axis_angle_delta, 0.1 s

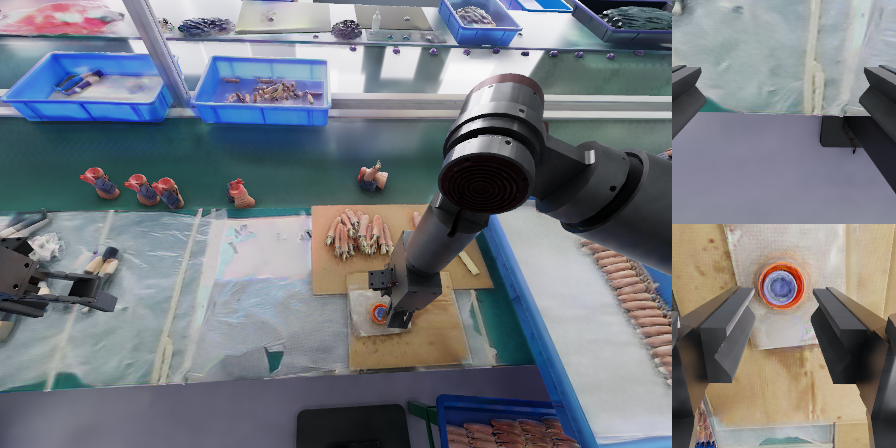R 341 -9 64, 1 0 -100, 99 -10 1, 33. L 328 462 151, 3 -2 -100, 3 -100 3, 82. Camera 205 115 563, 53 -6 -85, -5 -100 4

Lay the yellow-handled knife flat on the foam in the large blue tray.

right position: 0.0 -0.1 0.6; rotation: -0.66 0.75 0.05 0.5; gripper: 3.6
left position: 0.0 0.0 0.0
